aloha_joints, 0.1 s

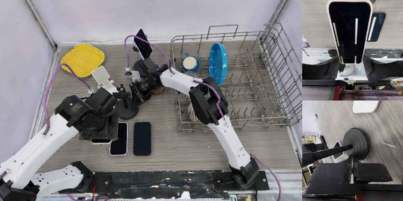R joints 39 142 114 -37 -44 5, 331 119 34, -20 74 -64, 61 -42 -67, 0. L joints -41 63 66 -82 -12 -39, 129 211 187, 27 3 -96, 0 -100 -3, 75. Camera -161 16 945, 50 2 -87, -1 -100 -3
[-0.707, 1.091, 1.155, -1.437, -0.202, -0.678, 0.87, 0.677, 2.482, 1.992, -0.646, -0.761, 0.087, 0.00]

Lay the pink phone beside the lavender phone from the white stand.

[-0.590, 1.040, 0.986, -1.300, -0.167, -0.550, 0.40, 0.677, 2.476, 2.023, -0.689, -0.756, 0.082, 0.00]
